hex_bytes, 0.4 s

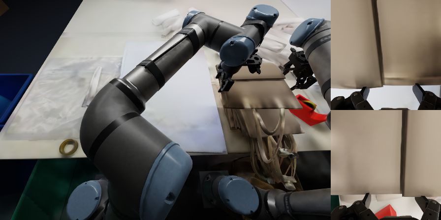R 623 483 414, 1 100 0, -6 0 100, 88. L 277 486 402, -1 100 1, -6 1 -100, 87. Camera 751, 1 88 47, 100 -1 0

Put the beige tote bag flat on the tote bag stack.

7587A188A8008008000018B284A88A800800800011
